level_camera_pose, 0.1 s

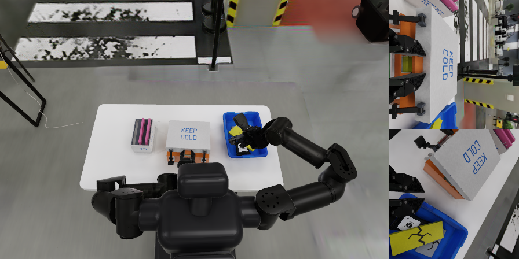R 222 1102 553, -30 88 38, 79 0 61, 10. L -15 1170 506, 3 41 91, 100 0 -4, 34. Camera 1339, 2 87 49, 100 -2 0
R556776388470588538579500561010 L496792377503541591600500496034

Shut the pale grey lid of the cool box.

R556775388470588538579500561010 L496798375503544590600500496000
